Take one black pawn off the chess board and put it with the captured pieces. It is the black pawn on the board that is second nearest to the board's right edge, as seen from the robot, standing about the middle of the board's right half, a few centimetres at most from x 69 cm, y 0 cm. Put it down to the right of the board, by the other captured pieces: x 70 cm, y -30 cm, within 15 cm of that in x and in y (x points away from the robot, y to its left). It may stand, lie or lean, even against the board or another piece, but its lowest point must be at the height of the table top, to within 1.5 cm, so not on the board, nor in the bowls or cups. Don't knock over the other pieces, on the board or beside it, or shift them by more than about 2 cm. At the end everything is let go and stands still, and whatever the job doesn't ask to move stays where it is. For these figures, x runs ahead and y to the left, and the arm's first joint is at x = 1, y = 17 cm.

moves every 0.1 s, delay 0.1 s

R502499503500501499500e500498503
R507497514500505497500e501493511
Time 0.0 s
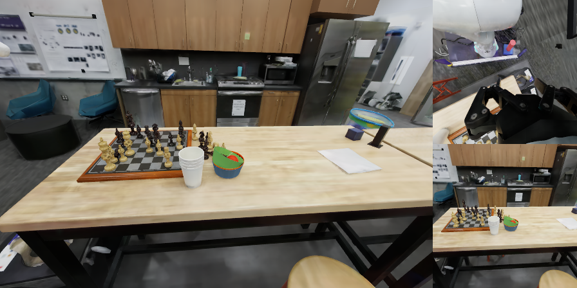C531 R377541312470592474408479533088e381477213

R516494530499510494500e502486523
R528490550499517490500e503477540
R541487570498523486500e505469559
R552487588498528483500e508465577
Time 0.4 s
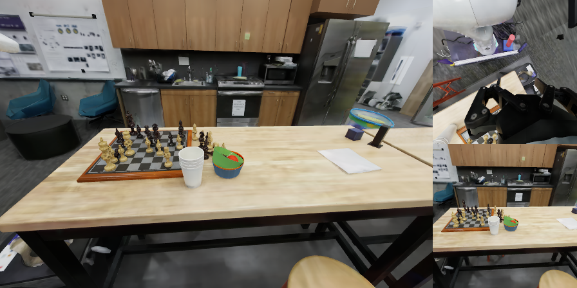C531 R382539321474594479412485544088e382473219

R562490603498533481500e511465593
R570496615498536480500e515469607
R553499587497526486500e512478585
R557505592498527486500e515486592
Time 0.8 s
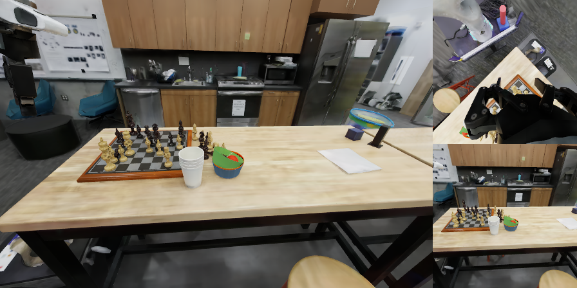C531 R399538349486598486429499570088e385466240

R565510600500531484500e518494596
R577516614503535481500e521503605
R559513587502526486500e517505583
R561522589503526487500e520513587
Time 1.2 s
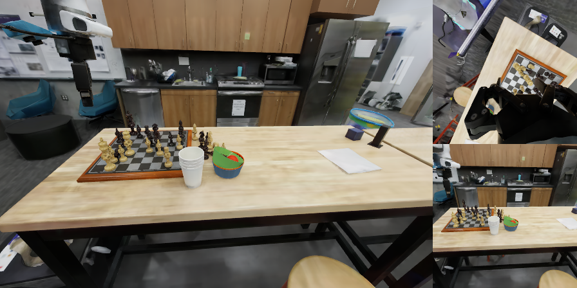C531 R416543375497600491452507588088e389464264

R564528591504528486500e522521587
R570533597507530484500e524529589
R570539595507529484500e525536588
R565542586507526486500e524541581
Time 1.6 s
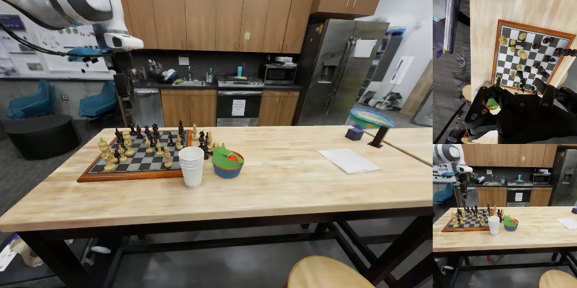C531 R434553399510599496479506597088e395470286

R556539574506523489500e522540569
R545530559506518491500e518536554
R532517542505513493500e513527537
R520504527504507495500e507516521
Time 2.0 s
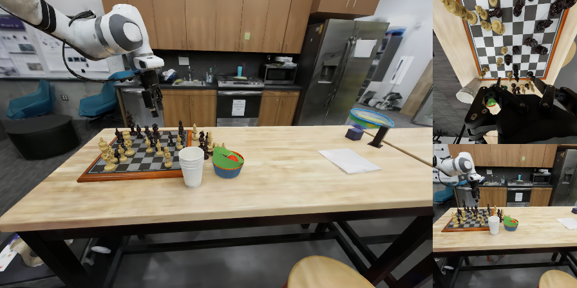C531 R448566416518598498498503600088e400478302

R511496516503504497500
R507491509502502498500
R506491506
R505493504
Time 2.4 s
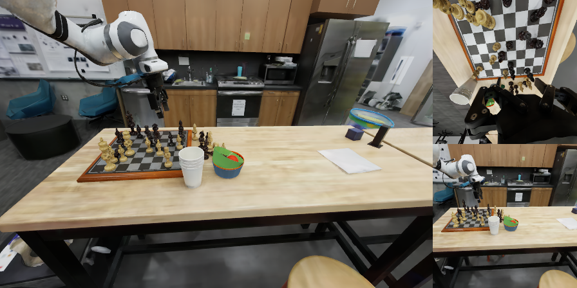C531 R449566419520598499500501600088e401481306

R505495503
R504497502
R503498501
R502500500
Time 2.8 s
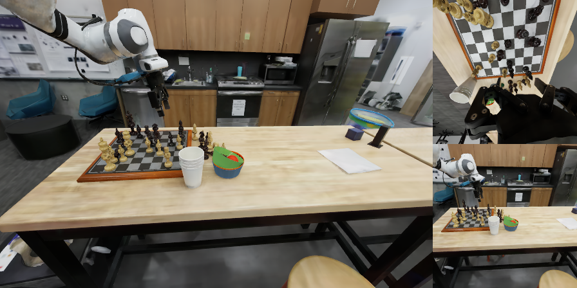C531 R450564420521598500501500600088e401481306

hold
hold
hold
hold
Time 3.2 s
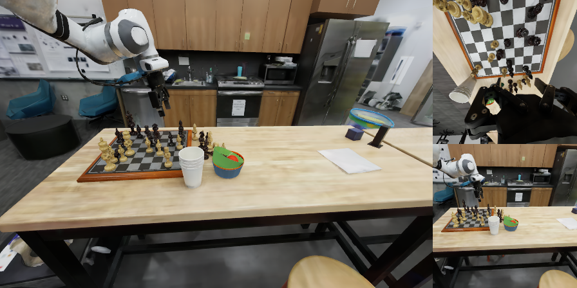C531 R451565420521598500501500600088e401481306

hold
hold
hold
hold
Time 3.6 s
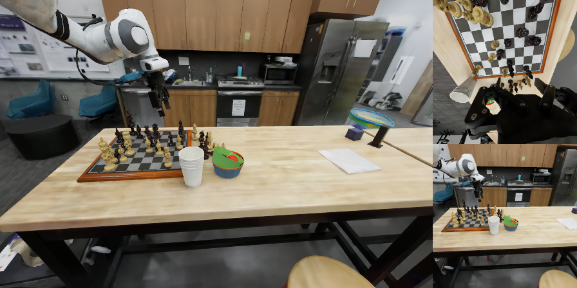C531 R451565420521598499501500600088e401481306

R499509497500496500460
R498519494500492500460
R498530491500488501460
R497538490500485501470
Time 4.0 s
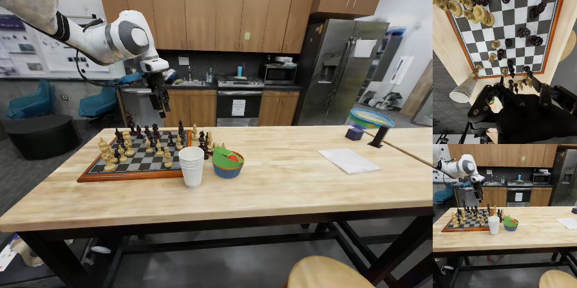C531 R450568419521598499498501600065e402481306

R499542490501486501479
R501542492501488501489
R503540494501491500500
R504537497502493500500
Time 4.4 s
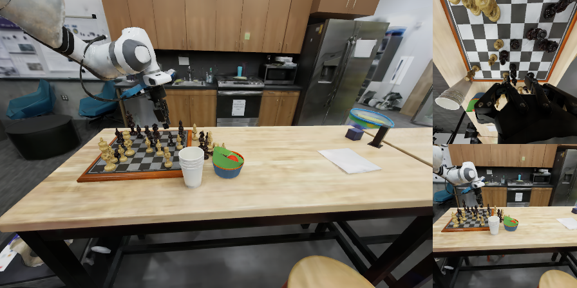C531 R451580417520598500489503599044e402482307

R503527499502495500500
R502523499502496501500
R502519499502496501500
R502517500502496500500
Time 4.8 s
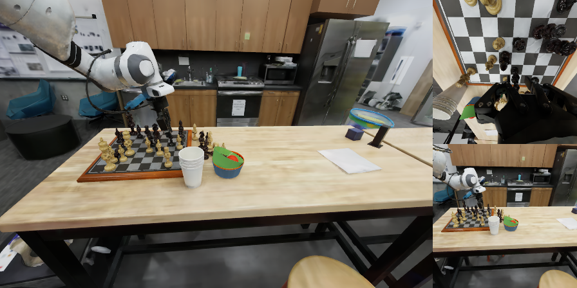C531 R452587417520598500488503599044e404484309

R502515500502496500500
R501514500502496500500
R501513499502496500500
R501511499502497500500
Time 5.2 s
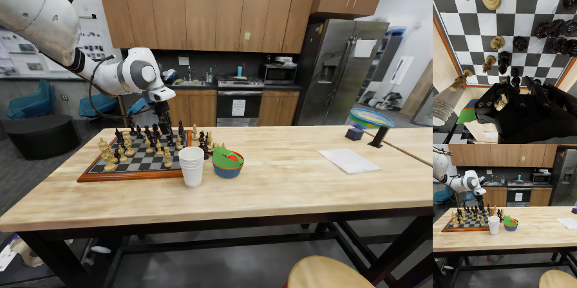C531 R453591417521598500487503599044e404485310

R502511499502497500500
R502511499502497500500
R502509499502497500500
R501507498502497500500
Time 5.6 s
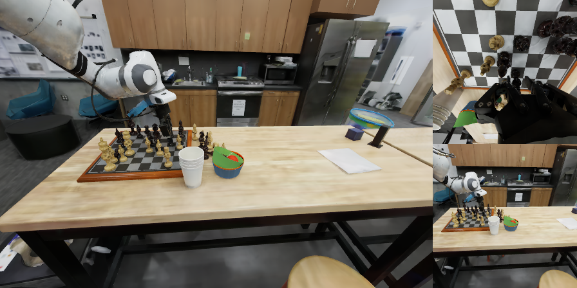C531 R453594417521598500487503599044e405486311

R500504498502497500500
R500502498502497500500
R500502498502497500500
R500502498502497500500
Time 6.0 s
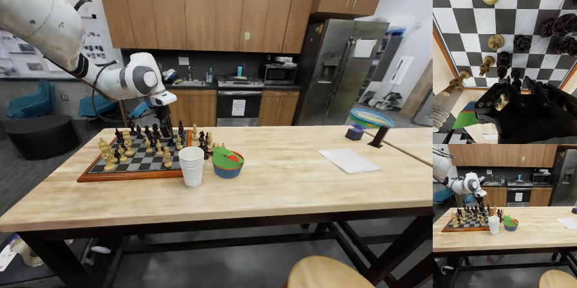C531 R454594417521598500487502599044e405486311

R499501497502497501500
R499500497
R499498497
R497496497
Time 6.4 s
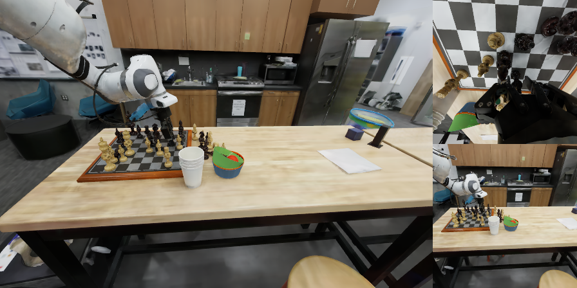C531 R454596417521598502485501599044e405486311

R496495498
R496496499
R497498499
hold
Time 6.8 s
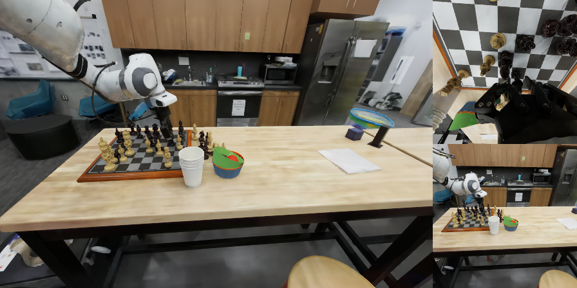C531 R454594417521598503484500599044e405485310

hold
R500502500
hold
hold
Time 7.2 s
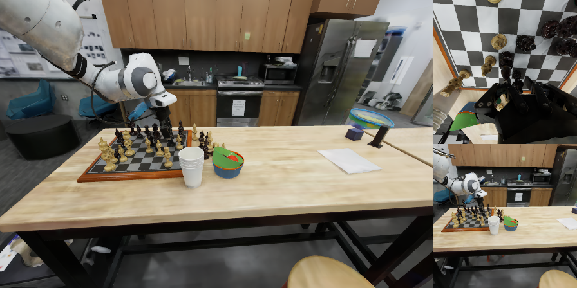C531 R453594416520598503484500599044e405485310

hold
hold
hold
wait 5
R500501502499500499460
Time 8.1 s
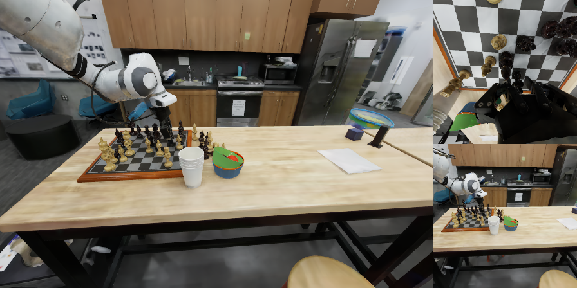C531 R453594416520598503484500599044e405485310

R500501502499500499460
R500501502499500499460
R501501501499500499470
R501501501499500499479
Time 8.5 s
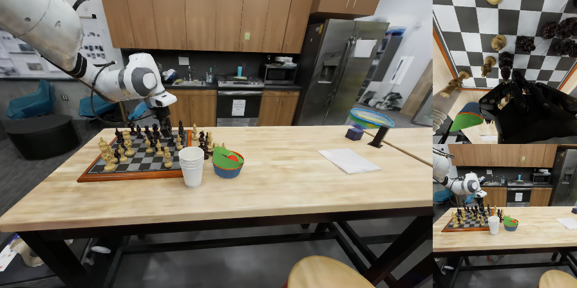C531 R453594417520598503484500599021e405485310

R501501501499500499480
R501501501499500499480
hold
hold
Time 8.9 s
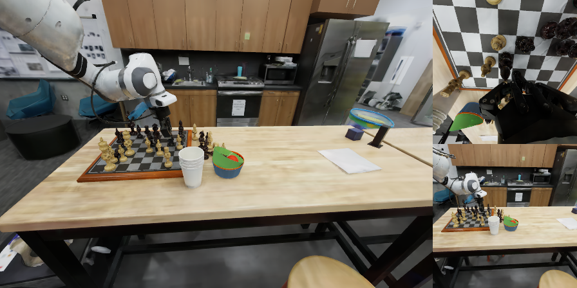C531 R453594417520598502484501599021e405485310

hold
R502501500
R502497500
R502493499
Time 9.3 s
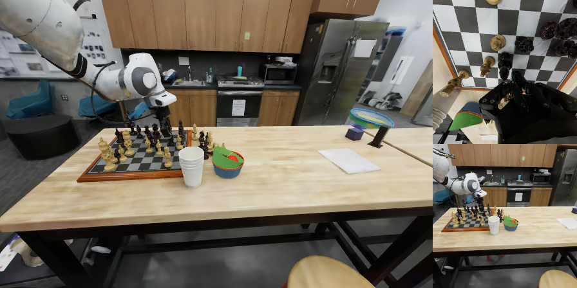C531 R453594417520598502484501599021e405485310

R502486499
R502478499
R501468499
R500461498
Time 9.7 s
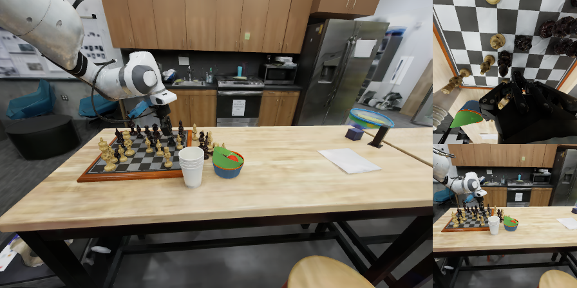C531 R454592418520598502484502599021e405485310

R499451496
R498444495
R497442494
R497443494
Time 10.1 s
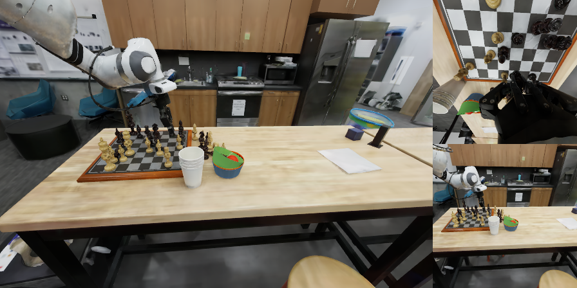C531 R455579419522598501485502599021e404483308

R496459494
R495475494
R495488495
R494495495
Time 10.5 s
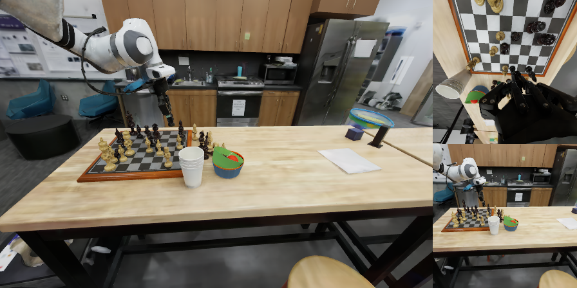C531 R455570418522597501485502599021e403481306

R495496495
R495495496
R495495496
R495495496
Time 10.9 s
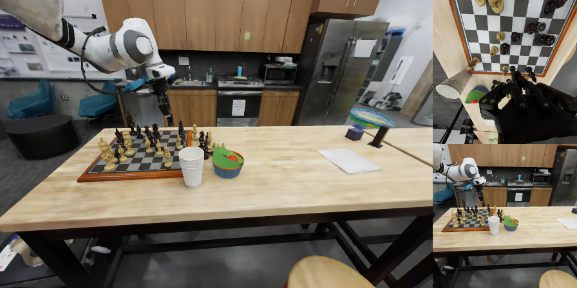C531 R454570418522598501485502599021e403481305

R496496495
R497498496
R498500496
R499502497
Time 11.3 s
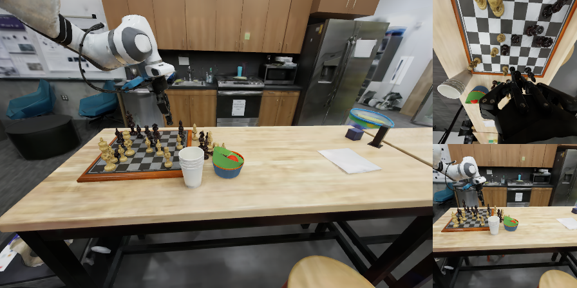C531 R454569417521598502484501599021e402480304

R500502499
hold
R501501502
R502500502
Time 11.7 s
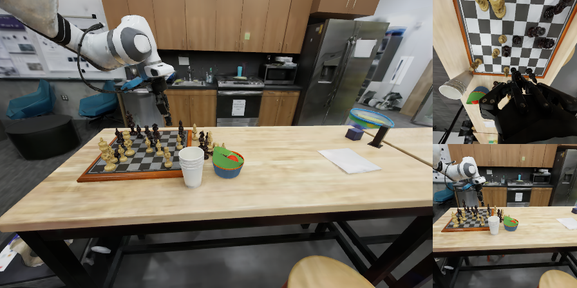C531 R453569416520598501484502599021e402480304

R502500502
R502500502
R501500502
R501500502
R500500502
hold
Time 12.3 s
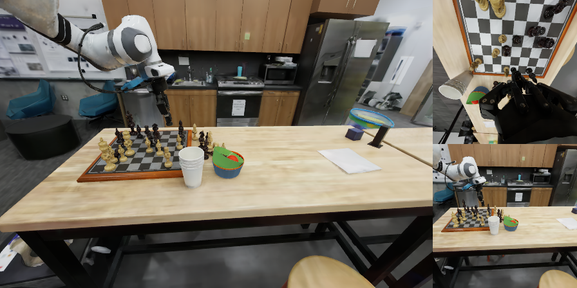C531 R453569417520598502484501599021e403480304

hold
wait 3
R512501500500498500490
R523501500500496500490
R537501500500495500490
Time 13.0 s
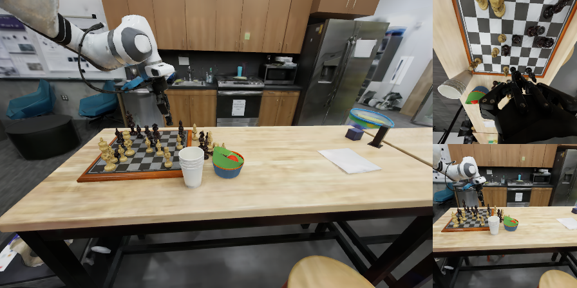C531 R455569417520598502483501599021e403480304

R546501502500494501490
R549502504500494501490
R550503508500494501490
R551504511500495500490
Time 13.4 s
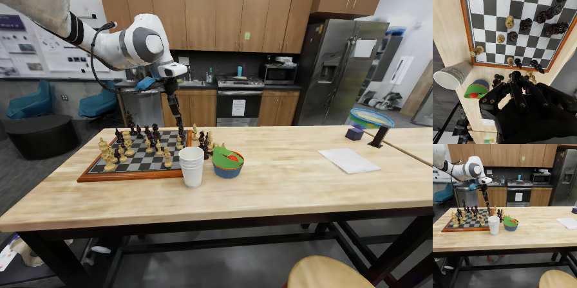C531 R468568414520598504478501597021e407481304

R551504512500495500490
R539504513500496500490
R539504512500496500490
R542503512499495500490
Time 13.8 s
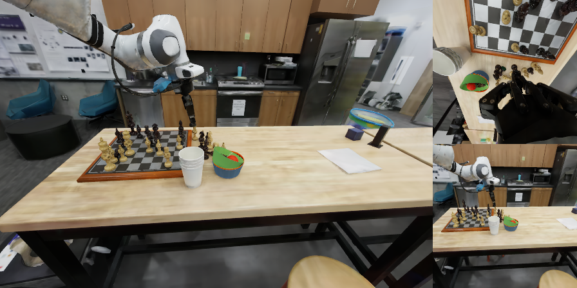C531 R481569414520598505474500596021e412485306

R547503511499495500490
R538503509499496500490
R540504508498496501490
R541504507498496501490
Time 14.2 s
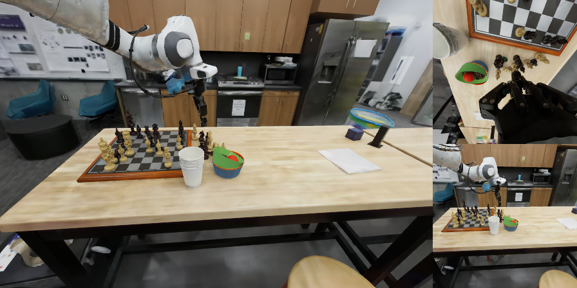C531 R493569415520598507470499595021e417489308

R546503508498495501490
R537503508498496501490
R539505508498496501490
R540506508498495501490
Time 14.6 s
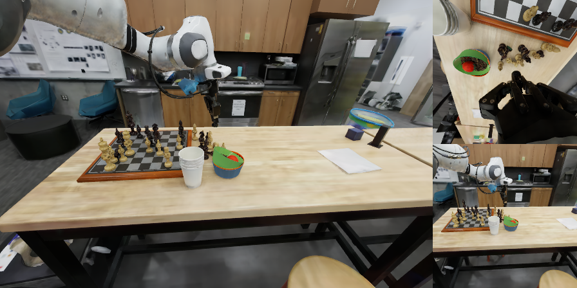C531 R504568414520598508466499594021e423495311

R545506509498495501490
R536506509498496501490
R535517509499496501490
R532527510499496501490
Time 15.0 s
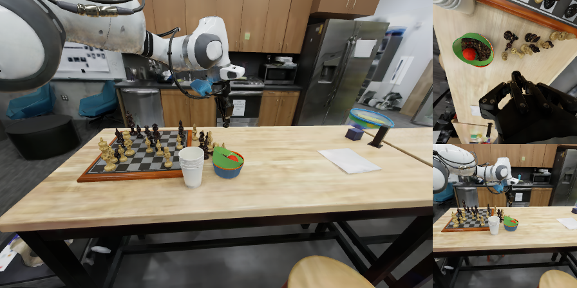C531 R516569414519598508463500593021e430505314

R532533509499496501490
R525542509499497500490
R517548508
R508543508
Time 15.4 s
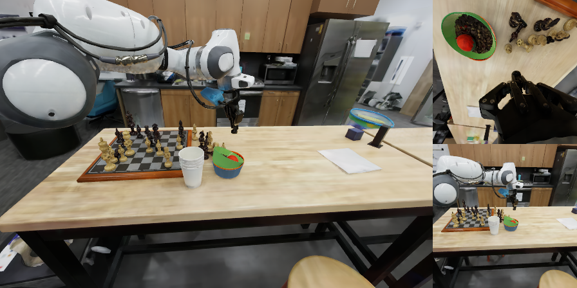C531 R524579414518598507461501592021e435515316

R502538509
R500532508
R499528507
R498522505
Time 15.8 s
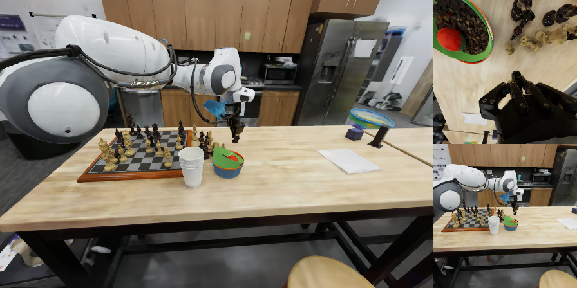C531 R525589416519598508460500592021e436520318

R498521503
R498519503
R497518502
R497517502
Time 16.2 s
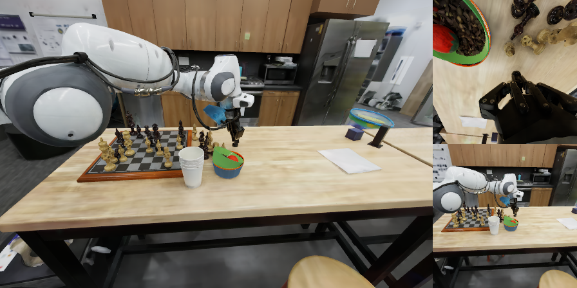C531 R525593416519598508460500592021e436522318

R497516502
R498515502
R498516502
R498516503
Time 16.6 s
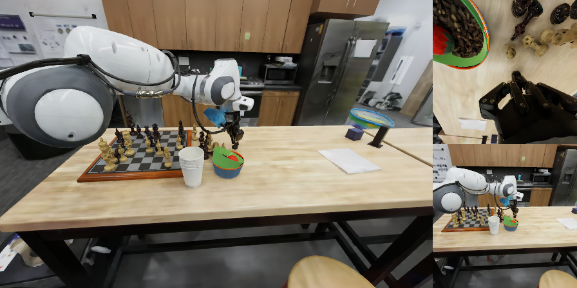C531 R525596416519598508460500592021e436522318

R498513502
R498510502
R498508502
R498506502
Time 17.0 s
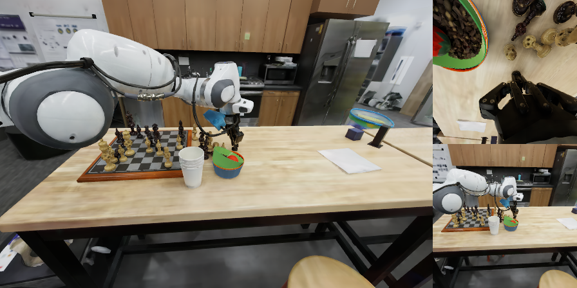C531 R525598416519598508460500591021e437523318

R498506502
R498506502
R498505502
R499503502
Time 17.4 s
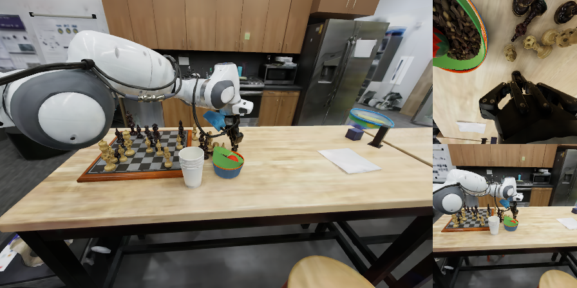C531 R525599416518598508459500591021e437523318

R499502502
R500502501
hold
hold
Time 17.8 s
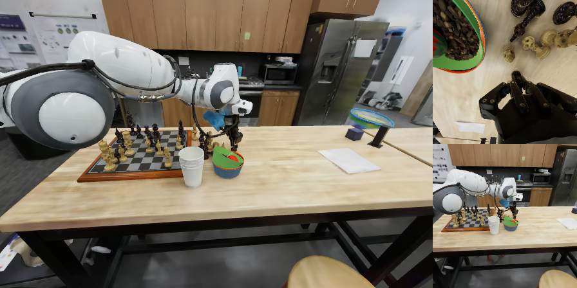C531 R524599416518598508459500591021e436523318

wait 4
R501502500500501500530
R501502500500501500530
R501501499500501500529
R502498500500501500520
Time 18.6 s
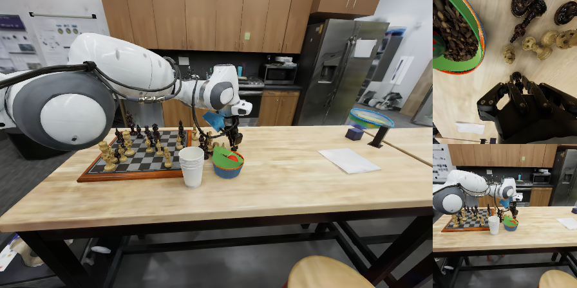C531 R524601416518598507459501591040e436524319

R502492501501500499511
R502491501
R501493499
R500495498
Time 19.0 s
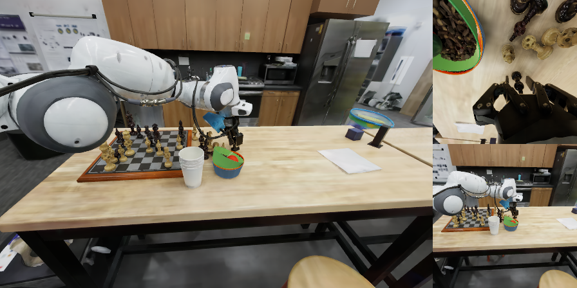C531 R525600417519598508459500591051e437525319

R499497497
R498497497
R498498497
R498499497e500497499
